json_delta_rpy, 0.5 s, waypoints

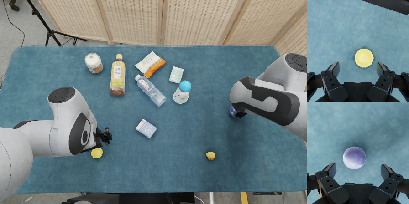R 485 -341 101, 0 -1 -100, -81 58 0, 85. L 274 230 63, -25 -8 -97, -39 92 2, 72. Camera 174 5 842, 37 3 -93, 10 -99 1

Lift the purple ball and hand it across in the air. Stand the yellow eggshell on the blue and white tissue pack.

{"right": {"position": {"x": 9.1, "y": -4.6, "z": -12.4}, "rotation": {"roll": 0.2, "pitch": 0.0, "yaw": -2.3}}, "left": {"position": {"x": -8.9, "y": 12.7, "z": 0.7}, "rotation": {"roll": -1.4, "pitch": 0.7, "yaw": -2.5}}}
